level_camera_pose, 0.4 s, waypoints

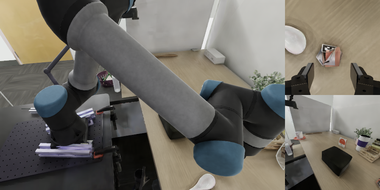R 291 488 212, 0 100 0, 55 0 83, 48. Camera 577, 0 67 75, 100 0 0
R573622303500600500555500583048

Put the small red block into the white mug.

R574633302500600500558500581048
